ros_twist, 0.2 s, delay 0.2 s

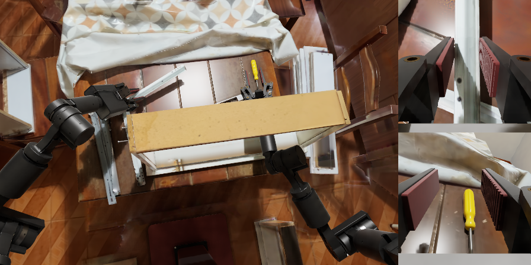R 672 -280 82, 96 -11 -26, -3 -96 26, 44. L 649 142 58, 38 -45 -81, -88 -44 -17, 25. Camera 259 60 994, 23 -12 -97, -15 -99 8

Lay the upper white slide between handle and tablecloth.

right_twist: {linear: {x: 0.000, y: 0.000, z: 0.000}, angular: {x: 0.00, y: 0.00, z: 0.00}}
right_gripper: {position: 0.046}
left_twist: {linear: {x: 0.097, y: -0.191, z: -0.029}, angular: {x: 0.12, y: -0.31, z: -0.71}}
left_gripper: {position: 0.000}
